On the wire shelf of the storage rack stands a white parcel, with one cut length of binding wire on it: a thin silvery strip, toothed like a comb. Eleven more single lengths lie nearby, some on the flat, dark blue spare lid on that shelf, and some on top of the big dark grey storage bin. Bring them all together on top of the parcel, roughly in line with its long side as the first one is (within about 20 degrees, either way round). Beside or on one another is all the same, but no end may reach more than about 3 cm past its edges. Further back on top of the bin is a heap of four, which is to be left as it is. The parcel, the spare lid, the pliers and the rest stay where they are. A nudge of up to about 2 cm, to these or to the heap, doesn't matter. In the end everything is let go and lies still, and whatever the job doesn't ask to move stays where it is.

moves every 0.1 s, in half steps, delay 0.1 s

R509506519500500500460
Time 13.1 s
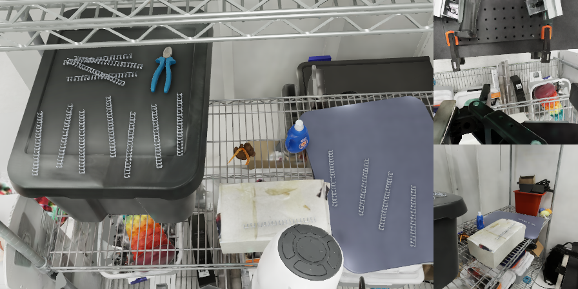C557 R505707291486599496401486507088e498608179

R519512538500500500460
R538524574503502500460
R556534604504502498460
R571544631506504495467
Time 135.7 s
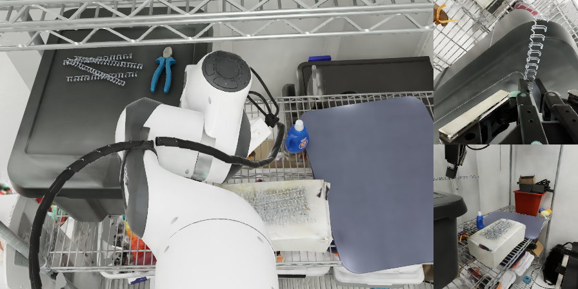C557 R476700378473593523434499425012e497606248

R664496472505452506490
R663506478507452507490
R644542487507452507490
R628576500507452507490
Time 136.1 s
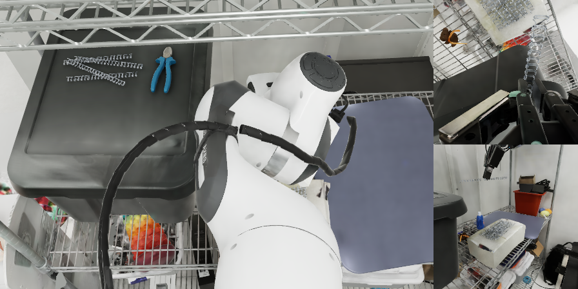C557 R504702369468594515453498412012e503606247

R586624514507452507490
R551656524507452507490
R523664533506452509490
R510660541509454509490
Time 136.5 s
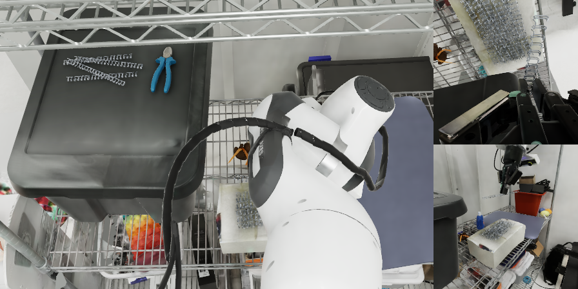C557 R519720364465593506475496403012e510611254

R508638547511460505490
R509618550514464505490
R510594549512474504490
R511576547513480502490
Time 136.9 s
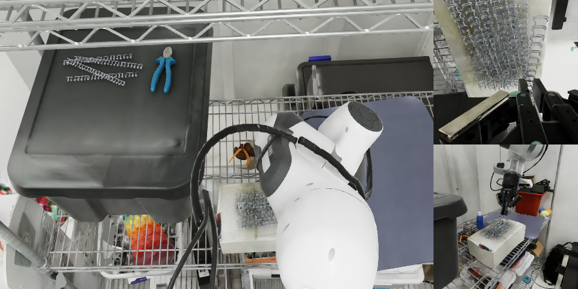C557 R519742364462592497495495400012e514620266

R512558543512488501490
R513546541512492501490
R512534538512494501490
R511524537512496501490
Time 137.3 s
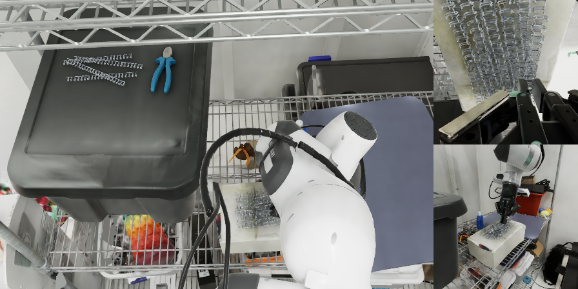C557 R519752365461592495500495400012e516625271

R511514537512498501490
R509508536510498500490
R509504536510498500490
R510502534510498500490
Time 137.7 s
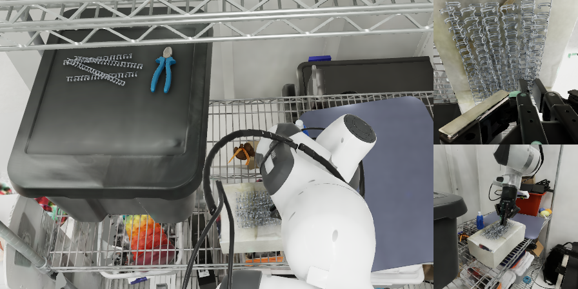C557 R519754365461592495501495400012e517626272

R508504533510498500490
R508504533510498500490
R508504527509498501490
R506504519
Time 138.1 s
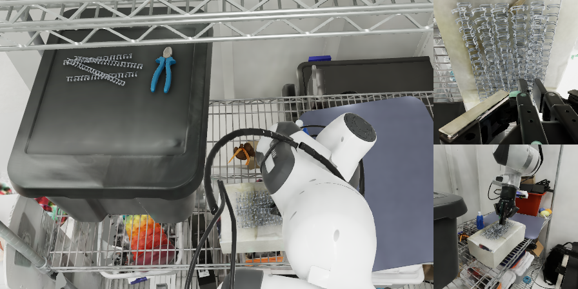C557 R520754367461592498501498400012e517627273

R505504511
R502502504
hold
R496498499
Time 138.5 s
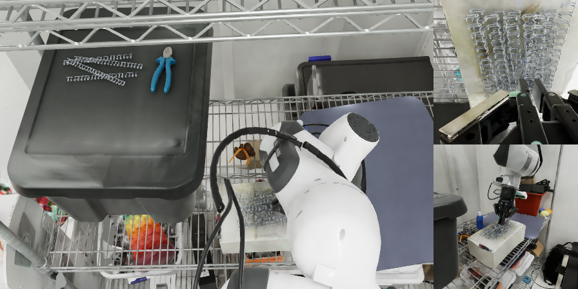C557 R521754369461592499502500400012e518628274

R497496498
R497496498
R500496497
R500496497
R500496497
R500496497
R500496497
R500496497500502500520
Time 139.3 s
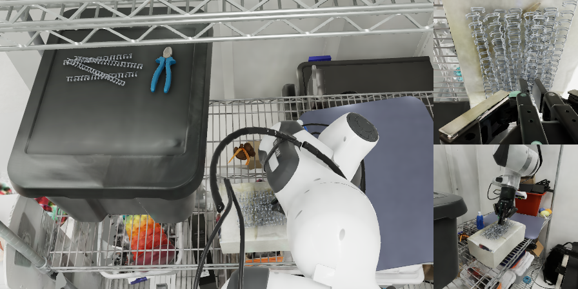C557 R521754370461592499502500400012e518628274

R500496497500502500520
R500496497500502500520
R500498497500502500511
hold
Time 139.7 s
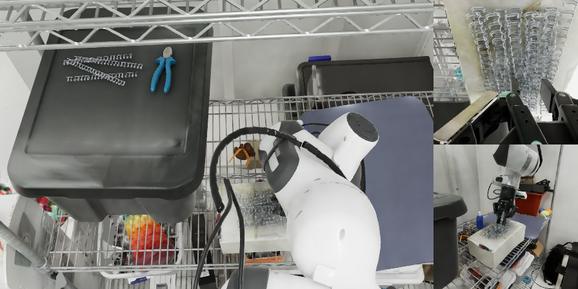C557 R521754370461592499502500400031e518628274

R498500496
R498500496
R498500496
hold
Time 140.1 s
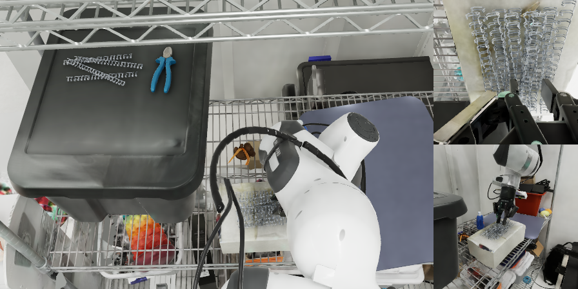C557 R521754369460592500502500400032e518628273

hold
hold
hold
hold
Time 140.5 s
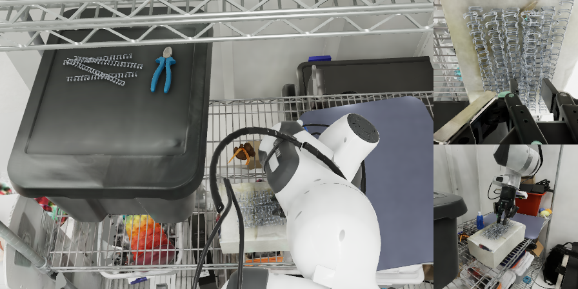C557 R521754369460592500501500400032e518627273

hold
R500478500
R500454500
R513412489
R526378474
R545364454
R562364436
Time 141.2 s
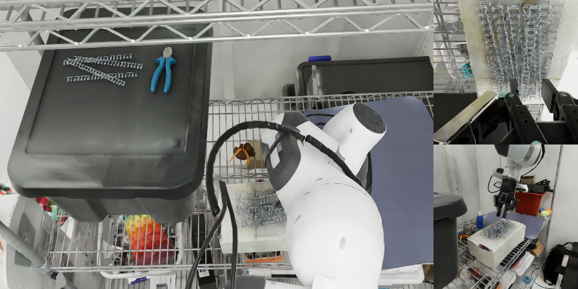C557 R523743370461592502501502400032e517623269

R568384428494498501500
R568408425493496500500
R557432433493492500500
R549450441494490498500
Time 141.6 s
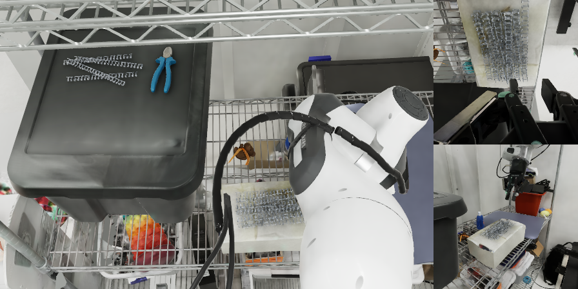C557 R532724363460592503498502400032e516615259

R539464452494490498500
R532472459496490499500
R525480464496490499500
R522486469494490498500
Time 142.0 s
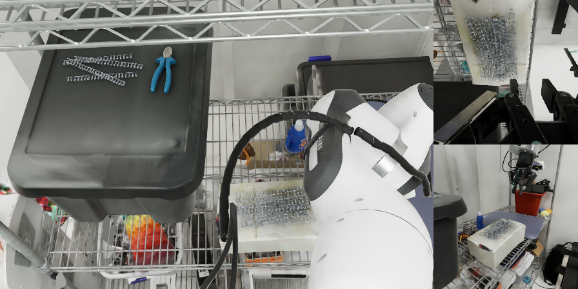C557 R538718358460592503498502400032e516612255

R516492474494492498500
R512496479494492498500
R511500481494492498500
R511500481494492498500
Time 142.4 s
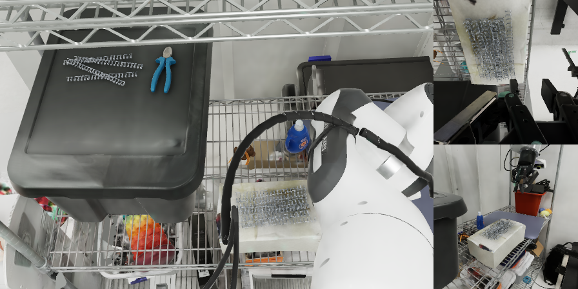C557 R539717357460592503498502400032e516612254

R511500481494492498500
R510500483494492498500
R509498487496492499500
R506496495498494499500
R504496501
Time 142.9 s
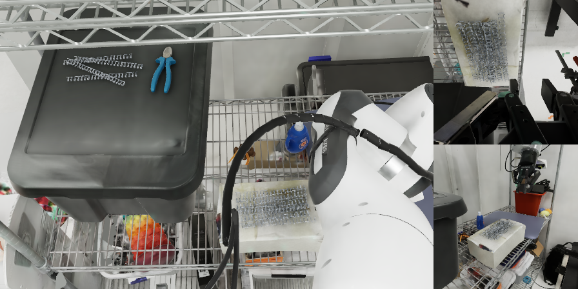C557 R540717354461592500500500400032e516612254

R501496506
R498498506
R499500504
hold
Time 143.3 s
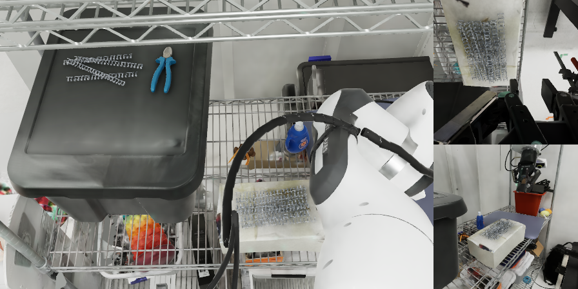C557 R540716354461592499502500400032e517612254

hold
hold
hold
hold
R499504502
R499504502
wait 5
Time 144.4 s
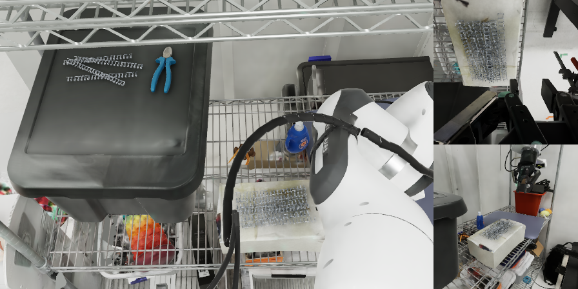C557 R540717354461592499502500400032e517612254

hold
hold
hold
hold
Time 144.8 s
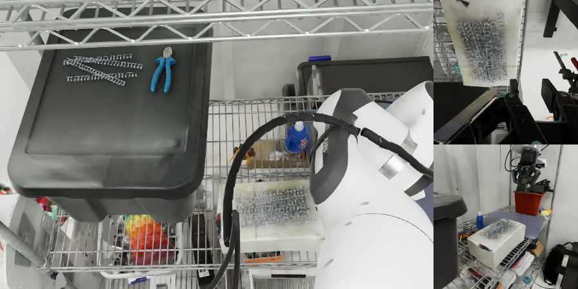C557 R540717354461592499502500400032e517612254

done
